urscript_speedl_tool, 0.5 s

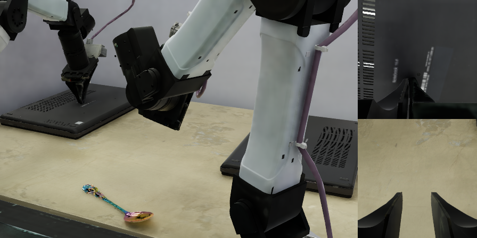R -16 288 855, 27 32 91, 89 28 -36, 32. L -272 374 1266, 13 92 37, 95 -1 -30, 0. Camera 418, 0 33 94, 100 0 0

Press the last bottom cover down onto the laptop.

speedl(in_tool([0.000, 0.000, 0.000, 0.00, 0.00, 0.00]), a=5) # right
rq_move(162) # right
speedl(in_tool([0.023, 0.009, -0.083, 0.00, 0.09, -0.01]), a=5) # left
rq_move(255) # left
